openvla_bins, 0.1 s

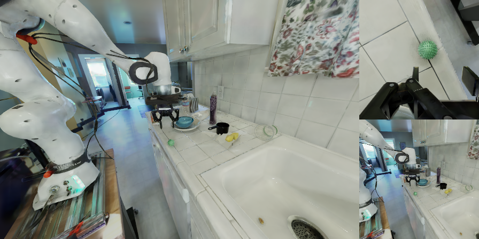R -64 39 608, 8 93 37, -100 6 6, 61. Camera 585, -7 -92 -38

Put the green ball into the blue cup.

129 130 127 128 128 128 179
